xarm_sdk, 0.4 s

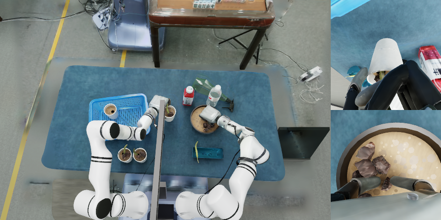R 464 -255 43, -11 2 -99, 62 78 -5, 16, tips -5 100 113, -19 111 145, -21 81 87, -36 80 73, -52 81 66. L 480 -12 154, -13 -48 -87, 96 -26 0, 71, tips 5 79 136, 16 140 148, 23 71 93, 31 80 72, 46 87 62. Camera 16 -29 1314, 38 2 -93, 1 -100 -2
right.set_servo_cartesian([463.5, -254.9, 43.1, -177.0, -5.5, 141.3])
right.set_gripper_position(142)
right.move_thumb(-4.6, 100.5, 112.9)
right.move_index(-18.5, 111.2, 144.6)
right.move_middle(-20.7, 80.5, 86.9)
right.move_ring(-36.1, 80.0, 72.8)
right.move_little(-52.4, 80.6, 66.3)
left.set_servo_cartesian([480.4, -12.4, 154.1, -179.8, 29.8, 74.8])
left.set_gripper_position(632)
left.move_thumb(4.5, 79.4, 135.9)
left.move_index(16.4, 140.5, 148.3)
left.move_middle(22.9, 70.6, 92.6)
left.move_ring(30.7, 80.4, 72.1)
left.move_little(46.3, 87.4, 62.0)

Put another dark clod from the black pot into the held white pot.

right.set_servo_cartesian([462.7, -254.6, 38.9, -177.1, -5.9, 141.6])
right.set_gripper_position(0)
right.move_thumb(-3.7, 102.0, 108.0)
right.move_index(-17.9, 105.6, 141.8)
right.move_little(-52.3, 80.6, 66.2)
left.set_servo_cartesian([480.4, -12.3, 154.1, -179.8, 29.8, 74.9])
left.set_gripper_position(400)
left.move_thumb(4.6, 78.8, 136.4)
left.move_index(16.5, 139.9, 148.3)
